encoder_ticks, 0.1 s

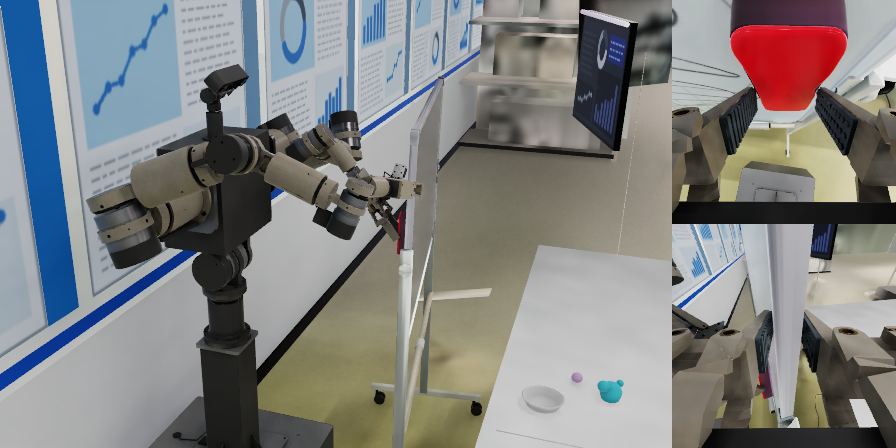R joints 21 100 79 43 92 78 -108, 532 -11 506, 12 96 -27, 99 -13 -2, 22. L joints -29 119 155 57 113 113 -89, 480 43 363, 60 4 -80, 14 -99 5, 49. Camera 935 -1682 1036, -32 88 -34, 94 34 0
2291,3183,2950,2538,3098,2937,824,22,1718,3396,3808,2701,3336,3328,1041,49

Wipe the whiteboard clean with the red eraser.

2291,3183,2950,2538,3098,2937,824,15,1725,3392,3767,2709,3371,3366,1059,41
